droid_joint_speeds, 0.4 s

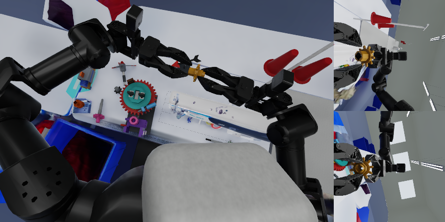R joints -8 -34 11 -121 -49 29 50, 396 -1 365, 16 99 6, 97 -14 -21, 26. L joints -58 62 -65 -101 72 8 -62, 405 53 364, -16 -98 -9, -97 14 20, 41. Camera 149 58 863, 20 5 -98, 24 -97 0

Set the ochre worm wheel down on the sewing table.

[0.00, 0.00, 0.00, 0.00, 0.00, 0.00, 0.00, 0.87, 0.00, -0.03, -0.01, -0.02, 0.00, 0.01, 0.05, 0.54]
